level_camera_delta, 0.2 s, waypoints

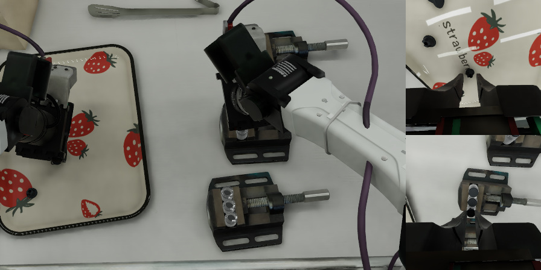R 81 763 334, -7 90 42, 98 -1 19, 16. L -253 826 288, 4 96 27, 99 0 -14, 24. Camera 857, 1 93 37, 100 -2 0

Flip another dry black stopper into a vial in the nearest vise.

R511526486492500494484 L501499501500500500501
